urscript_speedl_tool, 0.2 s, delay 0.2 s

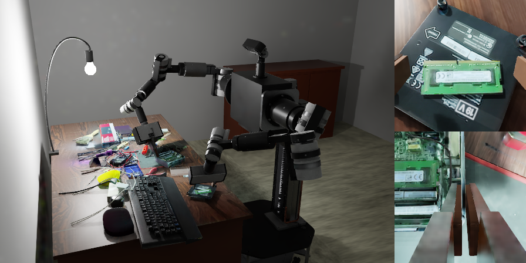R -206 780 1789, 38 82 -43, -75 0 -66, 3. L 27 775 1457, -10 75 65, 98 -2 17, 74. Camera 824, 0 34 94, 100 0 0

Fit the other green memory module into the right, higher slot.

speedl(in_tool([0.000, 0.000, 0.000, 0.00, 0.00, 0.00]), a=5) # right
rq_move(255) # right
speedl(in_tool([-0.010, 0.000, 0.011, 0.01, 0.04, 0.00]), a=5) # left
rq_move(0) # left
